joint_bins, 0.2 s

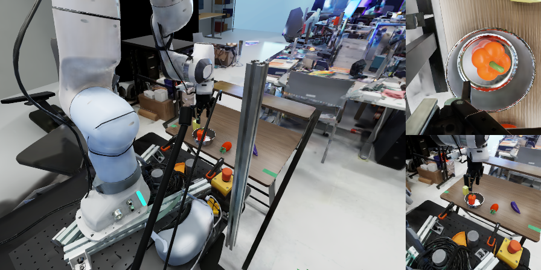R joints -3 13 12 -141 -7 153 107, 474 83 128, 0 0 -100, 100 -4 0, 67. Camera -143 -450 644, 60 52 -60, 65 -76 0

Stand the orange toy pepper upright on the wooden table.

129 132 127 128 127 131 129 195
